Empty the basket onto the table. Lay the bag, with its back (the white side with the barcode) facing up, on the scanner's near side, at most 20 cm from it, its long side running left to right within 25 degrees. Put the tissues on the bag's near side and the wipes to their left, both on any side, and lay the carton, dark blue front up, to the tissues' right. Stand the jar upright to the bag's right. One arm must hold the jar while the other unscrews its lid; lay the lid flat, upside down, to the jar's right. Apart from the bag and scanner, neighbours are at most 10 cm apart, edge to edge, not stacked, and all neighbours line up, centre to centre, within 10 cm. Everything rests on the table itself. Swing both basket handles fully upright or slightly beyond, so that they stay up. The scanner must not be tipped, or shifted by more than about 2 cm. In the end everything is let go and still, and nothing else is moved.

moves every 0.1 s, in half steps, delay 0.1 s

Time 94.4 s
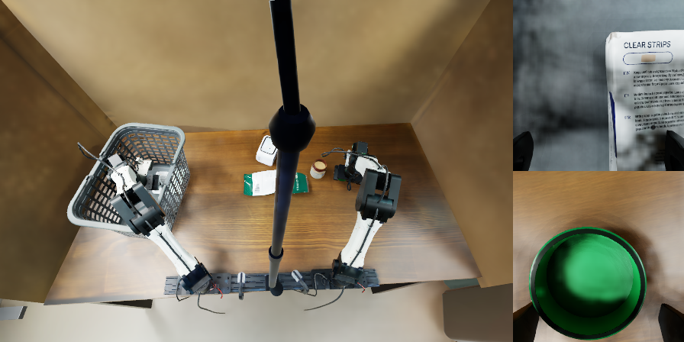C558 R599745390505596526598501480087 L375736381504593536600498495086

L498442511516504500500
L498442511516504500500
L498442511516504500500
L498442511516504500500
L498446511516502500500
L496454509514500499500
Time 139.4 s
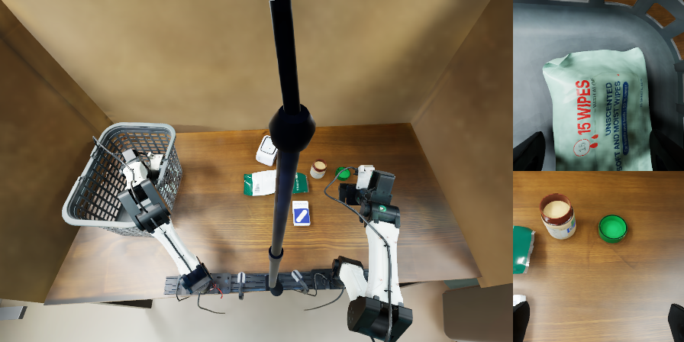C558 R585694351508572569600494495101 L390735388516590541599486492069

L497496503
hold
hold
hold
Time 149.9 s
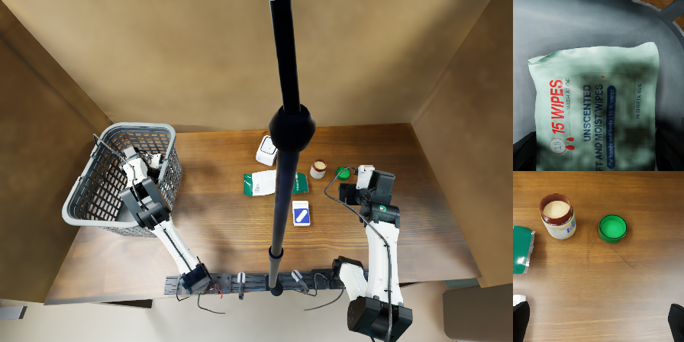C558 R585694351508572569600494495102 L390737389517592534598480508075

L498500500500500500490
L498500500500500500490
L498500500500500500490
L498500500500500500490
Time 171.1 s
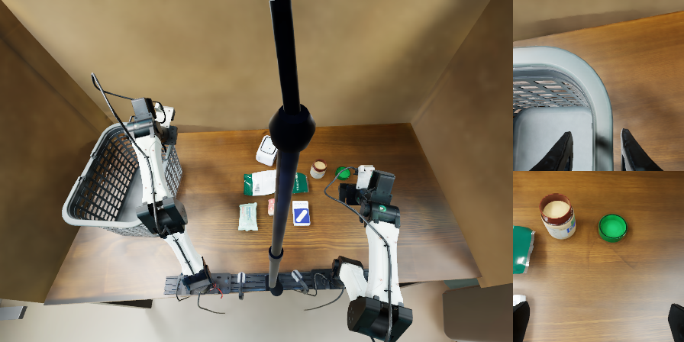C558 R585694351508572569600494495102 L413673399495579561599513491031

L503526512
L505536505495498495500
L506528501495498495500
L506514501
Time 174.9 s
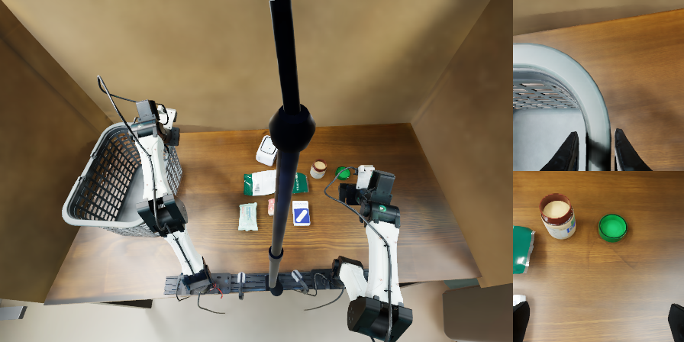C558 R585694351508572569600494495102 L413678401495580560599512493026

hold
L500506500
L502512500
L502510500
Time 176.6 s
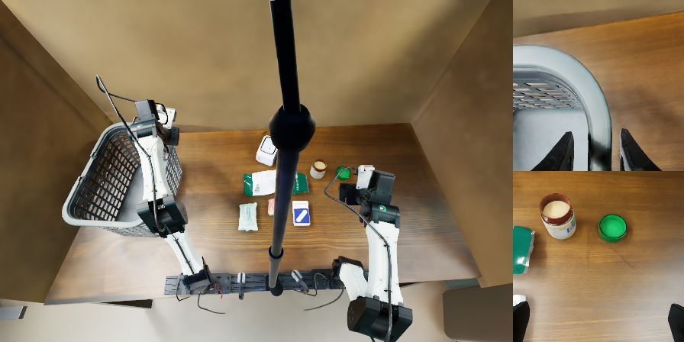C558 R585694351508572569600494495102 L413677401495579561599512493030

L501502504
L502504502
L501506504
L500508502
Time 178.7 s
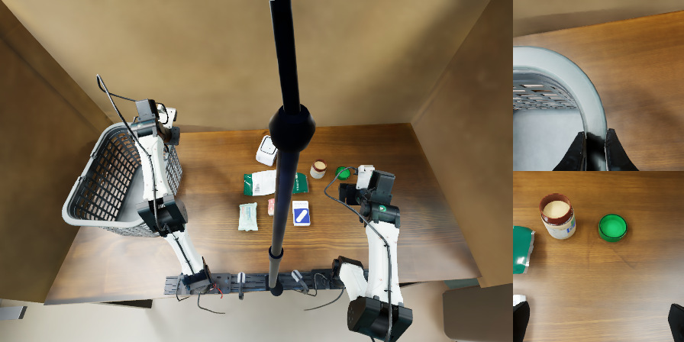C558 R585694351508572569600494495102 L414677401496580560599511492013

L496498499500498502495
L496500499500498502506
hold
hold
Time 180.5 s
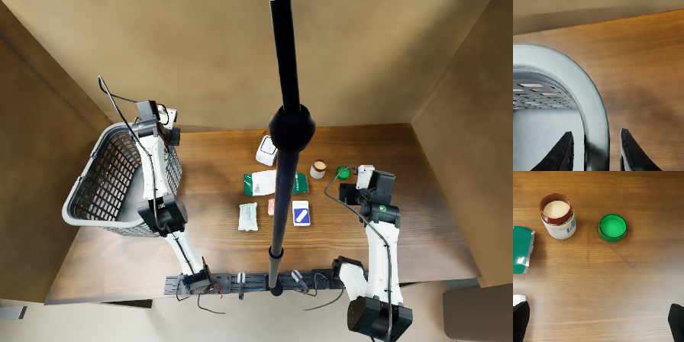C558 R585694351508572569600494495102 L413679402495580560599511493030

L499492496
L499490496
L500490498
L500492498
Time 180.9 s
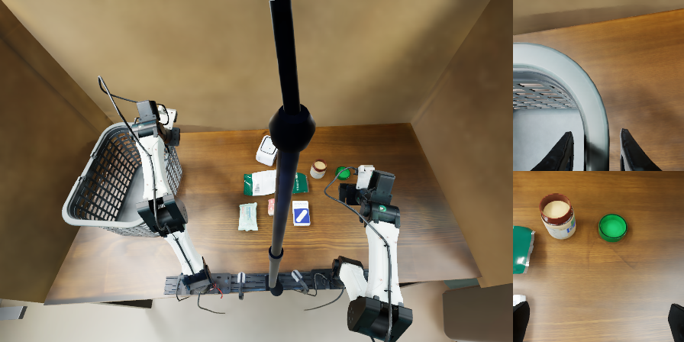C558 R585694351508572569600494495102 L413678401495580560599511493030

hold
hold
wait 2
L500500502500500500495
L500500500500500500495
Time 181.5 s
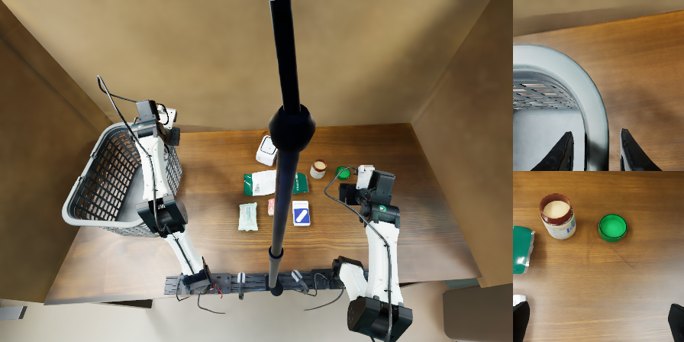C558 R585694351508572569600494495102 L413678401495579561599511493029

L500500500500500500492
L500500500500500500492
L500500500500500500492
L500500500500500500492
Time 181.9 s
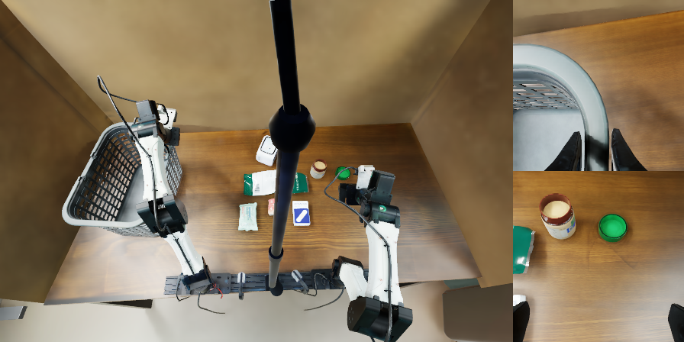C558 R585694351508572569600494495102 L413678401495579561599511493018

L500500500500500500493
L500500500500500500494
L500500500498500500495
L500500500498500500495
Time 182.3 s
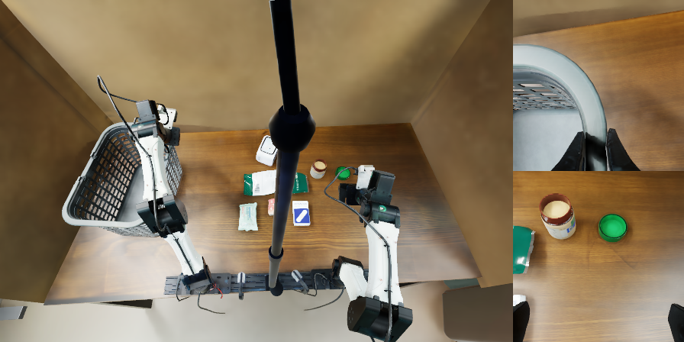C558 R585694351508572569600494495102 L414678401496579561599511492014

L498498500500500500506
hold
hold
hold
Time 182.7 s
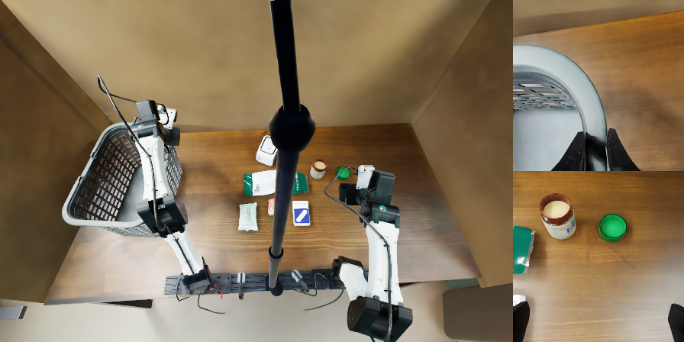C558 R585694351508572569600494495102 L414678401496579561599511492014

L500492502508500500500
L498486502516500500500
L502478498528500498500
L504472491536502496500
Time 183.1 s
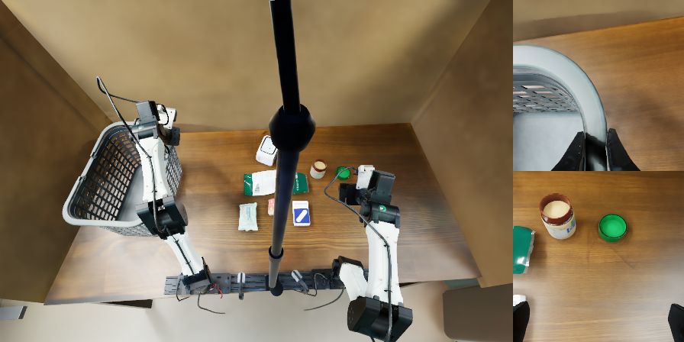C558 R585694351508572569600494495102 L413677402495576565599512494014

L505470487540502495500
L506470482540504495500
L506480482530504495500
L505488485520504496500
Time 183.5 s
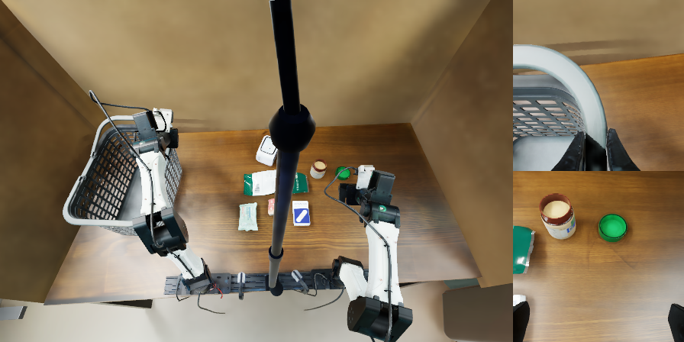C558 R585694351508572569600494495102 L413672401494560580599513497014

L506494489509504496540
L504498491505504495540
L505504493503504495523
L503512495
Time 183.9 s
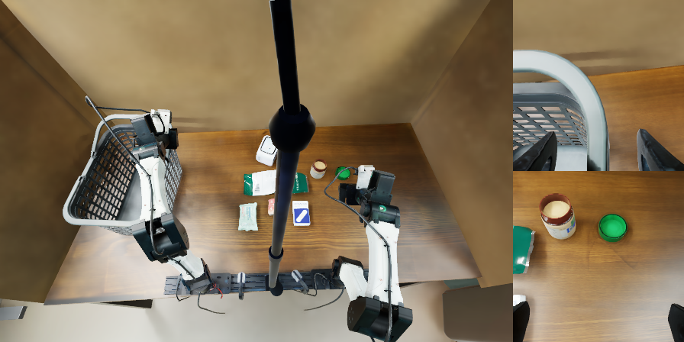C558 R585694351508572569600494495102 L413669400495554584599513497054

L503514495
L503516493
L503512495
L503506497
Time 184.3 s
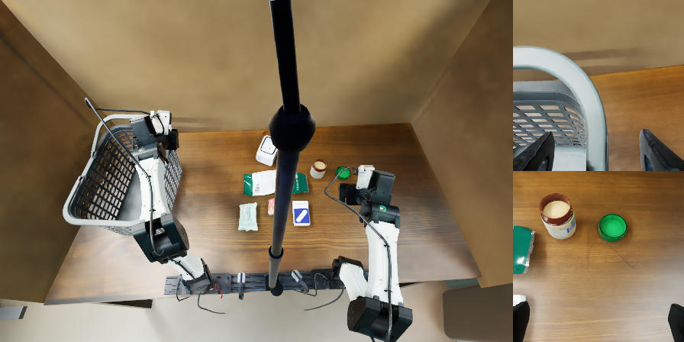C558 R585694351508572569600494495102 L413670400497554584599512497056

hold
hold
hold
hold
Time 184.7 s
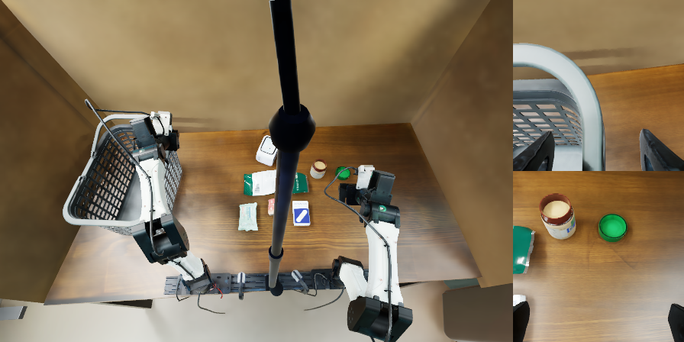C558 R585694351508572569600494495102 L414670400498554584599511496056

hold
L498476480498494509500
L499450459496488517500
L492446493494470546500
L483444543494454575500
L484470577489438590500
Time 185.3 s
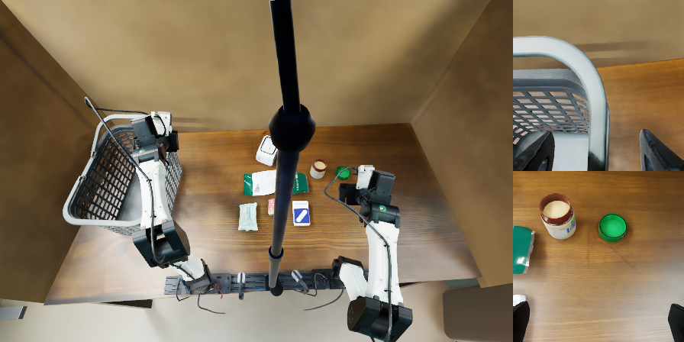C558 R585694351508572569600494495102 L415665397486555582598520502056

L468504585482422596500
L460526568482404596500
L464518549487394597500
L447502499491418572500
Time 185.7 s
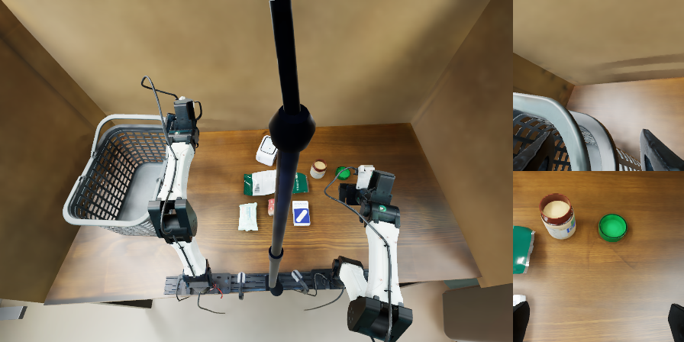C558 R585694351508572569600494495102 L416667414441541569575560528056

L429494456493444544500
L425492439499466523500
L428506442500478510500
L454494457512482499500
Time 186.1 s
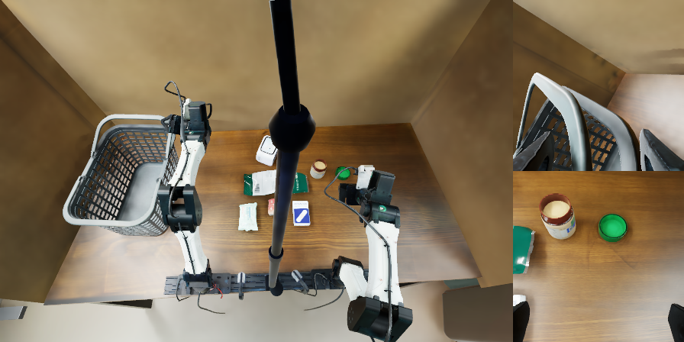C558 R585694351508572569600494495102 L408670413418526552552573545056

L475480469521486491500
L490458475537484484500
L494444473550482475500
L493432467557480471500
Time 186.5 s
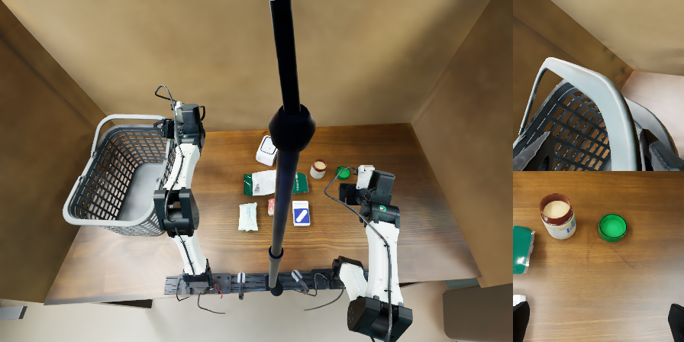C558 R585694351508572569600494495102 L404669408417526549552566554056

L492416465565480471500
L493406459567480471500
L491402451565478471500
L491404441566478473500
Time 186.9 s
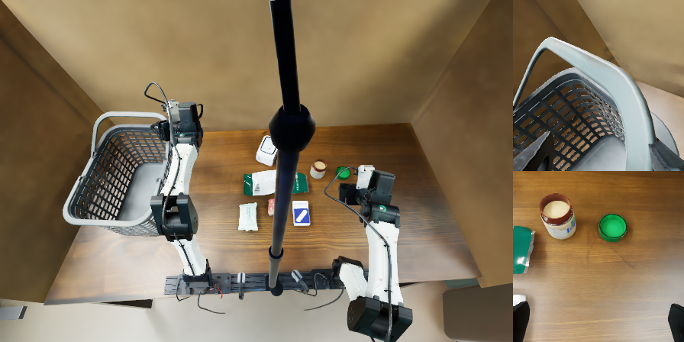C558 R585694351508572569600494495102 L404663404417528549556542571056

L489410433566478473500
L489426423562478474500
L488448417556478473500
L490474416550480475500
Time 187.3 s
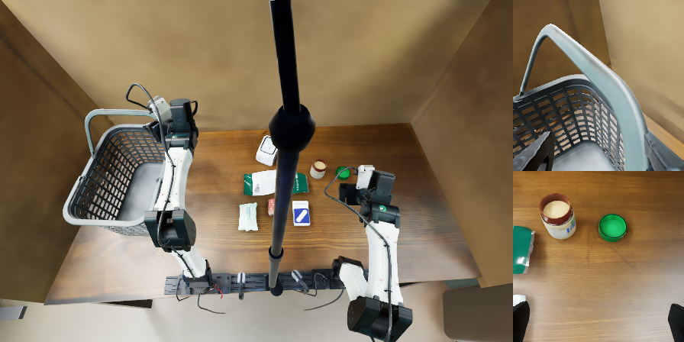C558 R585694351508572569600494495102 L404650394417524551554509584056

L491488420547480473500
L491502420545480474500
L491510422545480474500
L492514436536482480500
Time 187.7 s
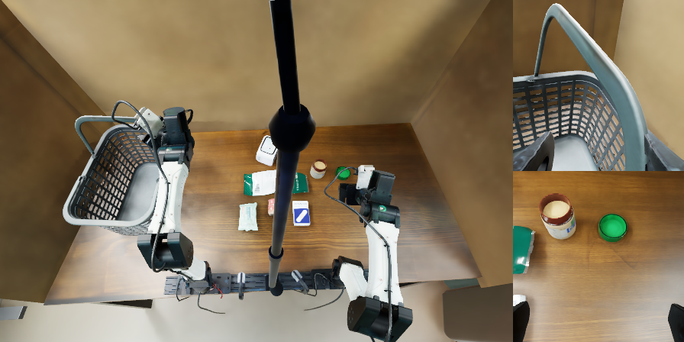C558 R585694351508572569600494495102 L404646381417523551547480586056

L492516457527486484500
L491514479514490491500
L492512490505492495500
L512498497500492498500
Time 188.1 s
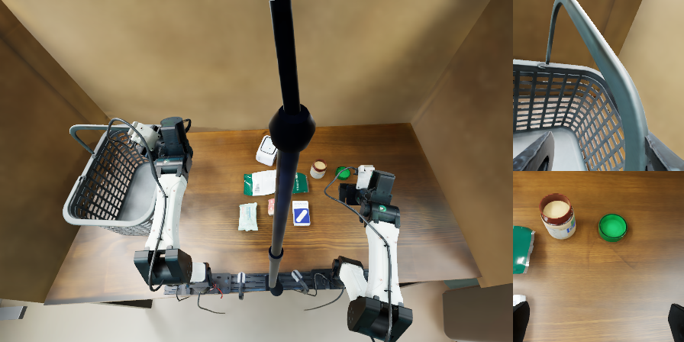C558 R585694351508572569600494495102 L403647374417523551541463583056

L531484499498494500500
L545462498500492502500
L556448502503494503500
L546454502505492505500
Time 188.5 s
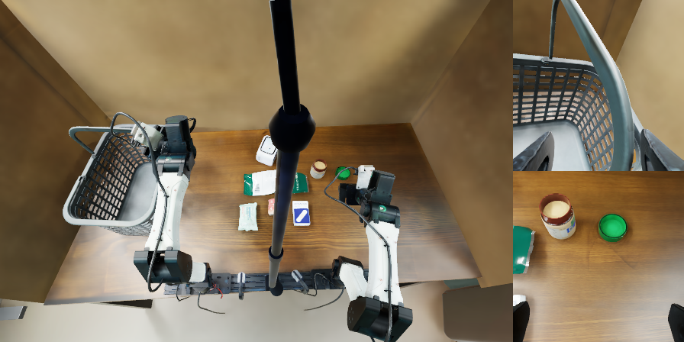C558 R585694351508572569600494495102 L408645373417526550540464585057

L533464501505492505500
L519478502503492505500
L511486504501492504500
L505490505499494504500
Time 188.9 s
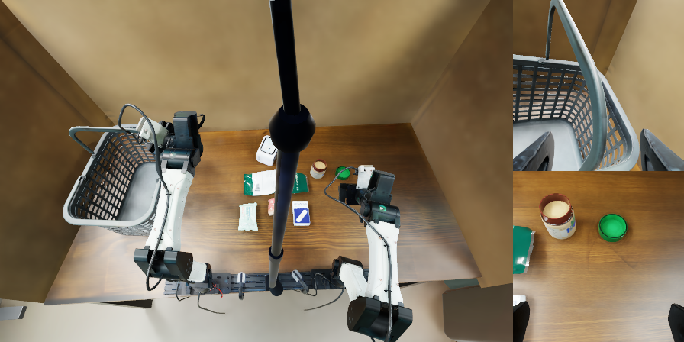C558 R585694351508572569600494495102 L413641372417525550539462584057

L506492507499494504500
L508492507499496504500
L508492507499496504500
L505496505
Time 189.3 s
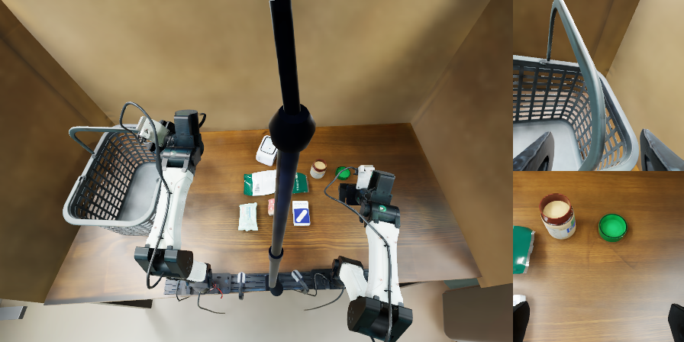C558 R585694351508572569600494495102 L413640373416524549538462584057

L502496502
hold
hold
hold
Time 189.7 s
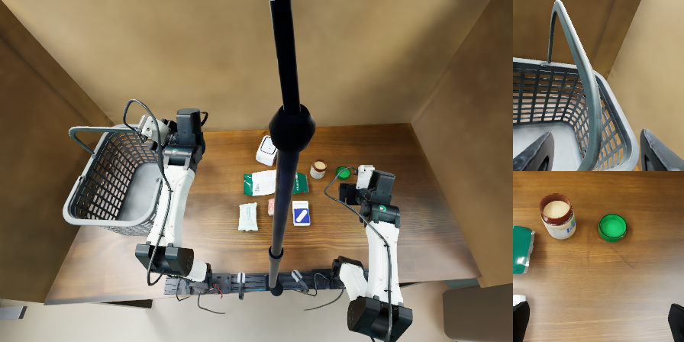C558 R585694351508572569600494495102 L413640373415523548537463585057

hold
hold
L497502449
L493502395
L452512365492506492500
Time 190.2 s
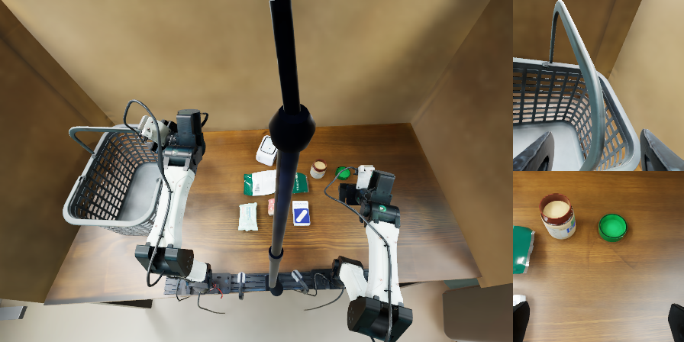C558 R585694351508572569600494495102 L413641370415524547538465586057

L415514363486512483500
L397536396476518477500
L408558436468528476500
L425572465466538475495
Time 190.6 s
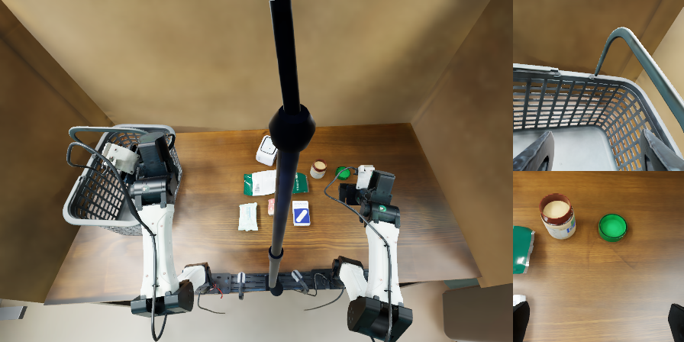C558 R585694351508572569600494495102 L397638345415531544532463587057

L432576472468544476495
L440566470477548478495
L446558467484550481500
L451554464492552483500
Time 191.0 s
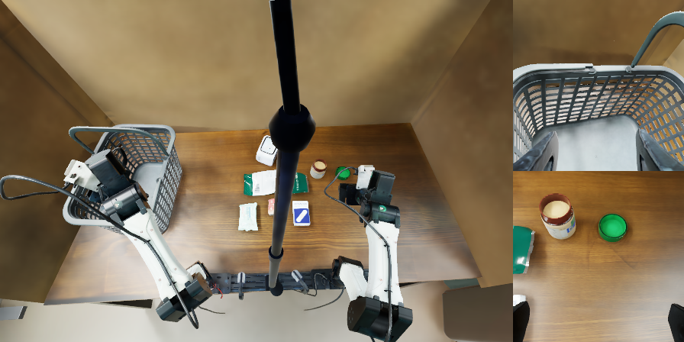C558 R585694351508572569600494495102 L380646334423546544534471589050

L451556466499554484500
L451562464507556486495
L451560462516560490495
L457562454528562498500
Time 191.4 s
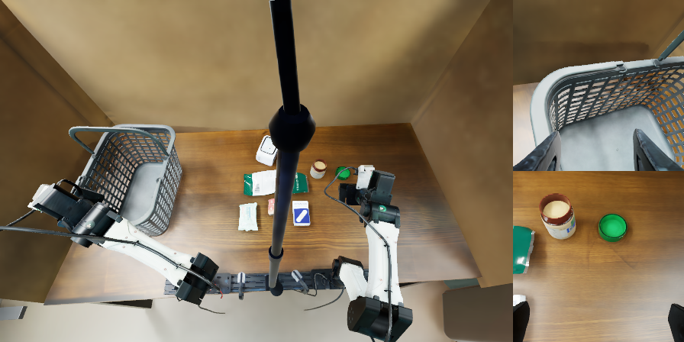C558 R585694351508572569600494495102 L366654320433553552541468585046

L463566453538562504500
L491572477532554505500
L513572505524544507500
L527540519516532509500
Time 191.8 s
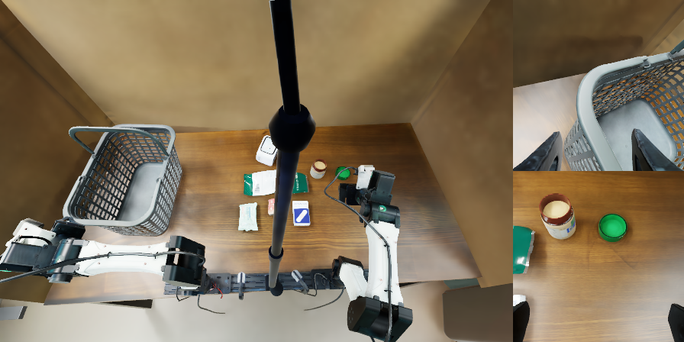C558 R585694351508572569600494495102 L356666309445546569554457572045

L526516515511522506500
L520500506508514507500
L515498503507510505500
L512500499505508505500
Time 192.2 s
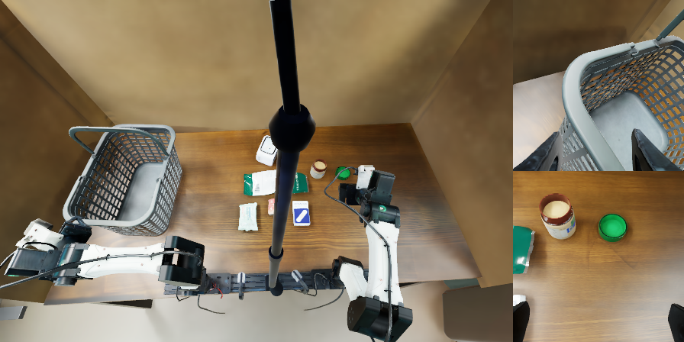C558 R585694351508572569600494495102 L358669311450543576561455565045

L512502499505506505500
L510500500505504503500
L511498502
L506496501
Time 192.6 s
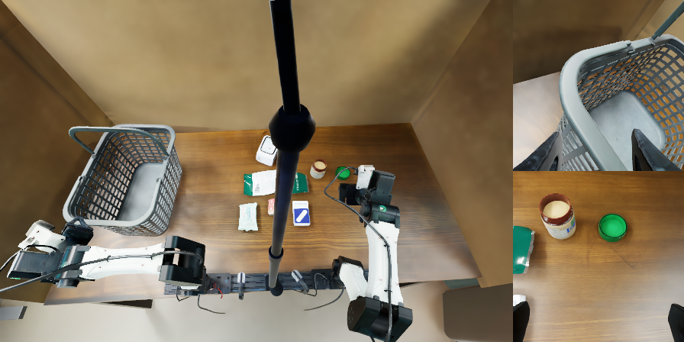C558 R585694351508572569600494495102 L359670311452541578563454563045

hold
hold
hold
hold
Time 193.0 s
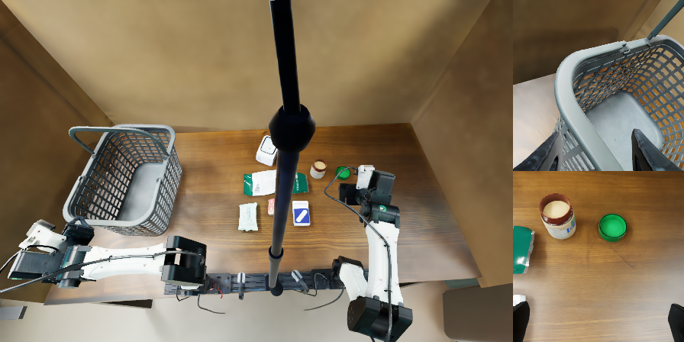C558 R585694351508572569600494495102 L359669311452539578563454562045

hold
L498508498513488477500
L498514500529476453500
L497520503543466433500
L498524502548462422500
L499524504551460417500
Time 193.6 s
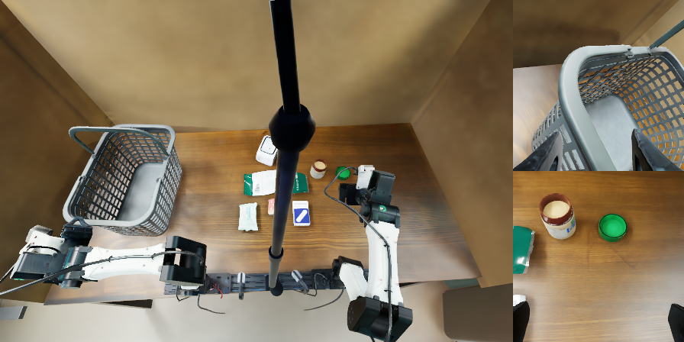C558 R585694351508572569600494495102 L359672312452539578547436561045

L499522504553458415500
L501514512540470438500
L502508520524480460500
L501502524511490477500
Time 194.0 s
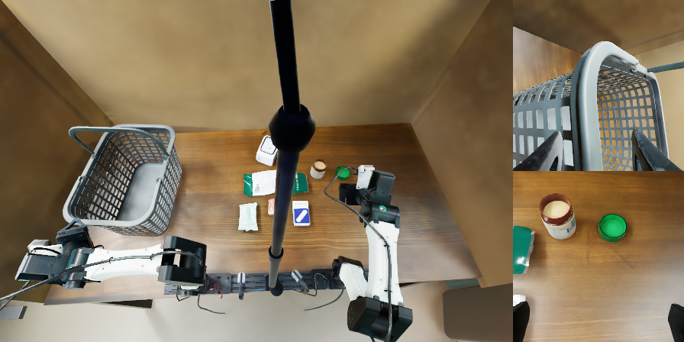C558 R585694351508572569600494495102 L358674312451539578510414549045

L503502530505494487500
L500504529502496491500
L502506526501496494500
L500506518501496494500
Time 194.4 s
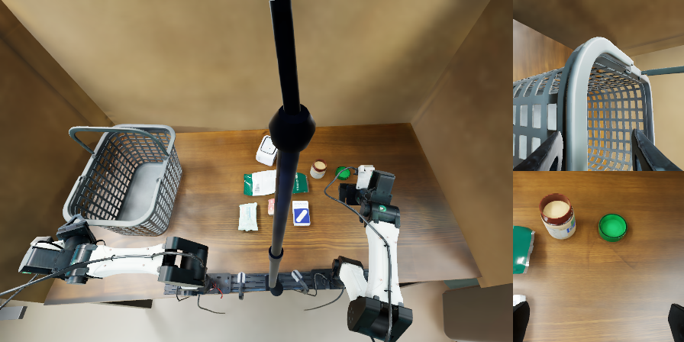C558 R585694351508572569600494495102 L359674316452538579505411546045

L500506510499496494500
L500502510499496494500
L501498512
L501488514
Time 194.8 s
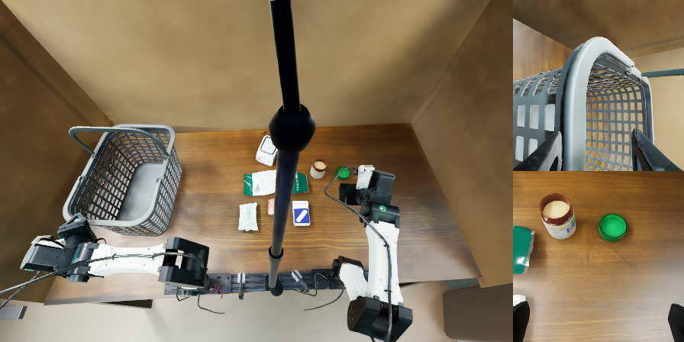C558 R585694351508572569600494495102 L359674316451538578504411546045

L501480516
L502470520
L501456522
L501458522
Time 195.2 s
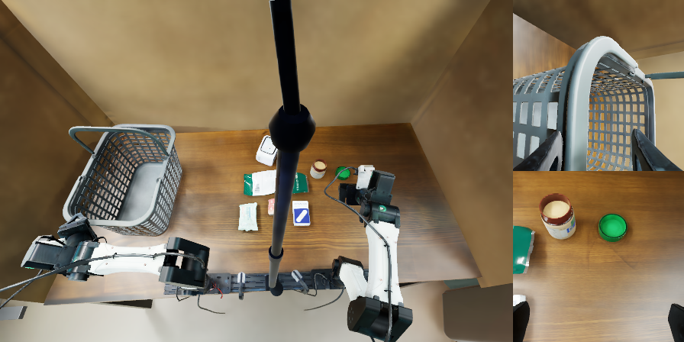C558 R585694351508572569600494495102 L359674316450541576500412547045

L501460522503504503500
L500466520505506503500
L500468520505506503500
L502470520505506503500
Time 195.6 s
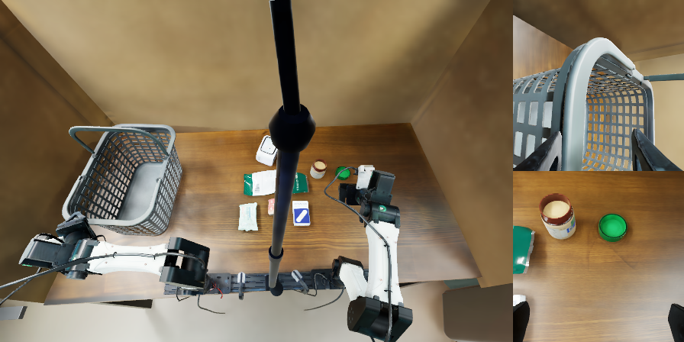C558 R585694351508572569600494495102 L359673317450541576500412548045

L502470520505506503500
L502478518504504501500
L503490512
L501500506
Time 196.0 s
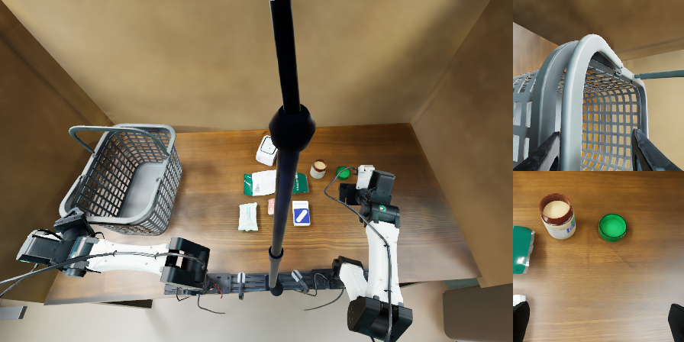C558 R585694351508572569600494495102 L359669319450539577502412547045

L498502500
hold
L498502498
L497502497
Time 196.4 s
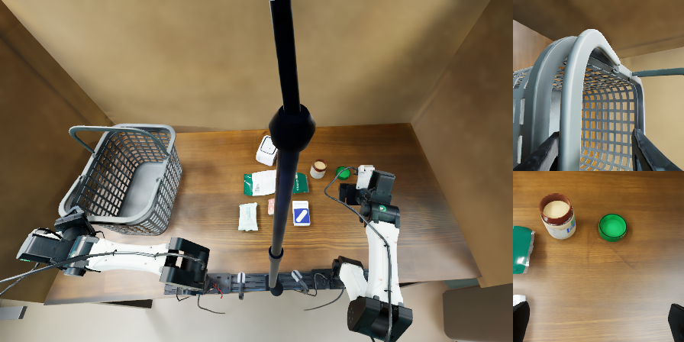C558 R585694351508572569600494495102 L359669319452539578502411545045

L497502497
L497502497
L497502497
L497502497
L497502497
L498486500496498501500
L497470505494496501500
L499444513491494506500
L498430519490492508500
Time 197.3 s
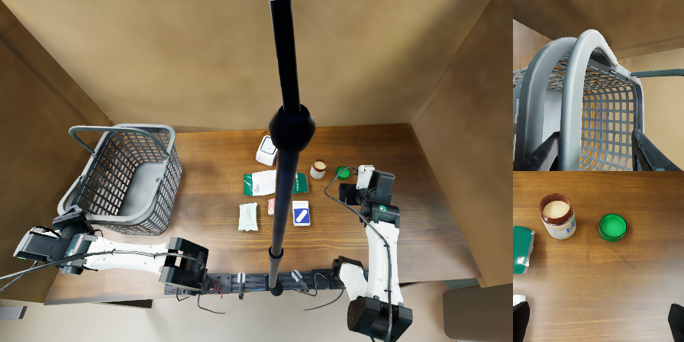C558 R585694351508572569600494495102 L359666320451540577501412547045

L499420531487490507500
L498420537487486505500
L496424548485484505500
L494428555483482506500
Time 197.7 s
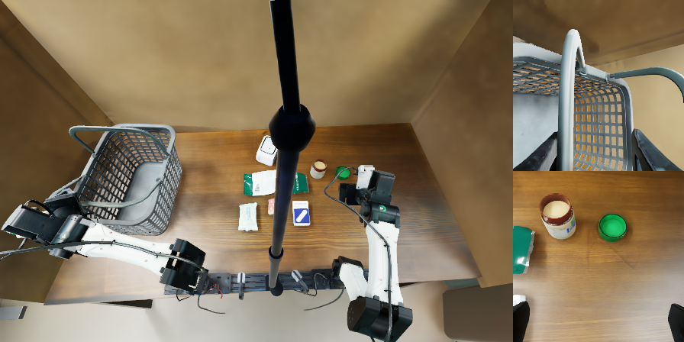C558 R585694351508572569600494495102 L360652327448543574505415552045

L491438563481480506500
L490446568479478509500
L489460570479476509500
L487468570479476509500
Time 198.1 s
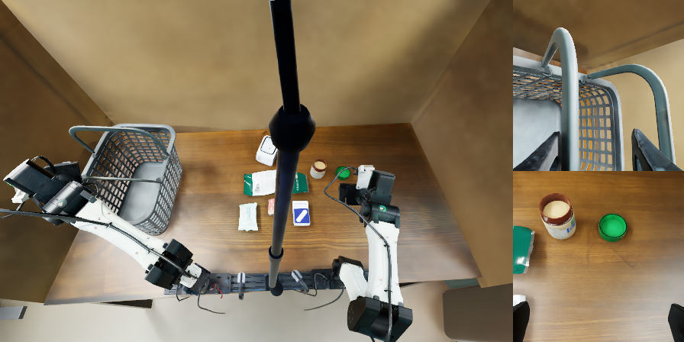C558 R585694351508572569600494495102 L362640342445547569508421560045

L486480565481476506500
L484486559481476508500
L483494545485478507500
L483496534488480509500
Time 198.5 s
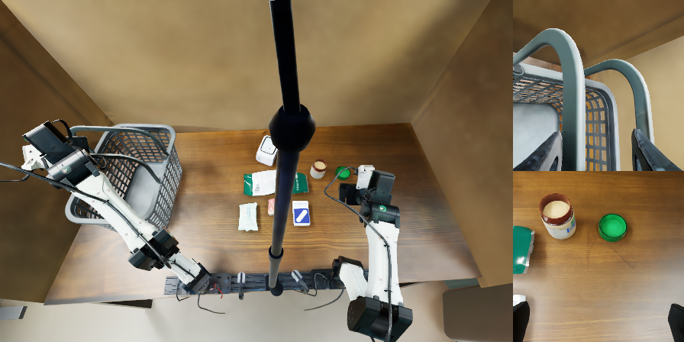C558 R585694351508572569600494495102 L363636357441552562507427568045

L483498516491482506500
L485500507493486506500
L487498497495488505500
L490500492497490503500
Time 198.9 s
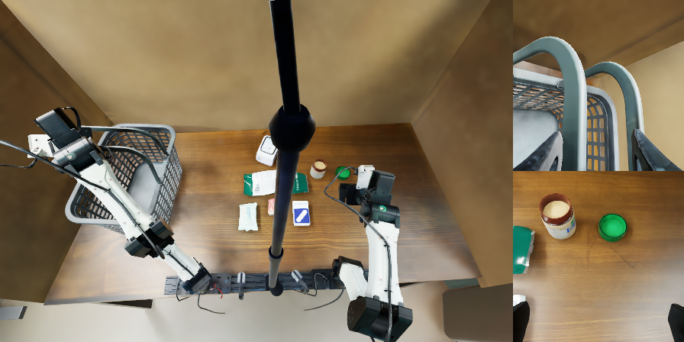C558 R585694351508572569600494495102 L362636363437553557506430571045

L518490469496492501528
L546480449496492499528
L569462432496494501540
L580440419501494506530
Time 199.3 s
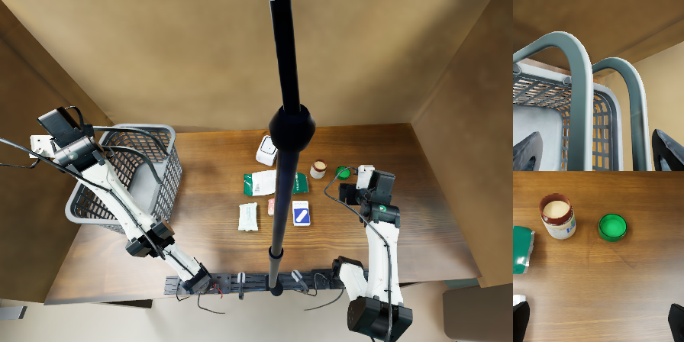C558 R585694351508572569600494495102 L366636360438555555505432573080

L552446437504492507514
L524464460503492505500
L502492479498492502500
L494508491496492499500
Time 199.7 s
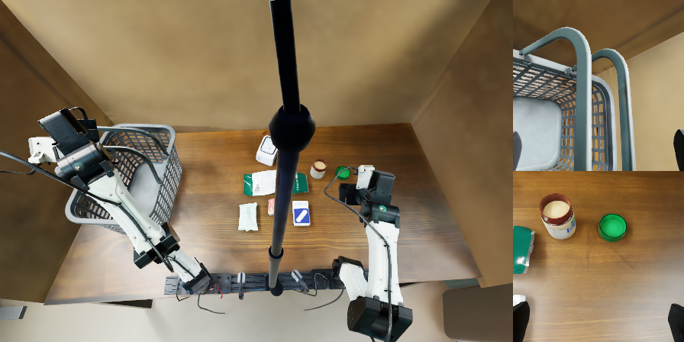C558 R585694351508572569600494495102 L375627352436552557507430571102

L492512493496494499500
L494512493496494499500
L495512495496496499500
L497508495
